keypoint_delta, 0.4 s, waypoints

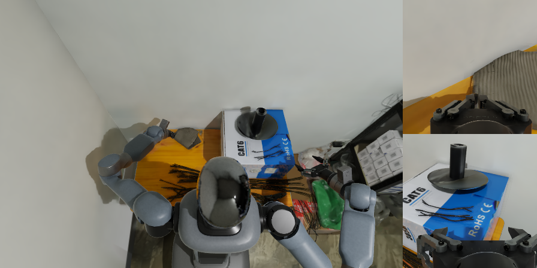R 495 998 422, -32 58 75, 91 -1 40, 103. L -205 1321 767, 26 84 48, 88 0 -48, 8. Camera 1338, -1 87 50, 100 1 0

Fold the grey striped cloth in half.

L501482500493499503507499495
